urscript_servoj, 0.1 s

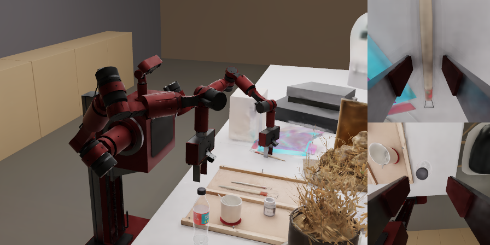R joints 46 64 -27 -90 130 89 57, 407 -319 307, -1 -1 -100, -5 -100 1, 55. L joints -29 29 50 -101 -100 64 -12, 504 590 14, 1 -1 -100, -33 -94 0, 44. Torso joints 377. Base. Head 1 47. Camera 807 -1526 962, -34 88 -34, 93 36 0
servoj([0.8058, 1.1211, -0.4636, -1.5684, 2.2757, 1.5554, 0.9884]) # right
rq_move(104) # right
servoj([-0.5036, 0.5070, 0.8709, -1.7620, -1.7453, 1.1118, -0.2160]) # left
rq_move(132) # left
set_torso([0.377])
set_base([0.000, 0.000, 0.0000])
set_head([0.0154, 0.8188])

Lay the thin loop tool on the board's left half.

rq_move(105) # right
rq_move(153) # left
set_base([0.000, 0.000, -0.0001])
set_head([0.0154, 0.8174])
